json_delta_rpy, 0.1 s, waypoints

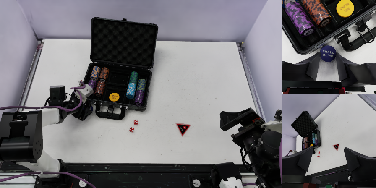R 134 -296 303, 94 -7 -34, -27 -77 -58, 91. L 328 247 19, 57 -51 -64, -67 -74 0, 47. Camera -164 9 954, 52 -1 -85, 0 -100 1

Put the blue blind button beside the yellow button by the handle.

{"right": {"position": {"x": 0.0, "y": -0.1, "z": 0.2}}, "left": {"position": {"x": -4.3, "y": -0.8, "z": -1.5}, "rotation": {"roll": 0.0, "pitch": 1.1, "yaw": -0.7}, "grip": 0.04}}
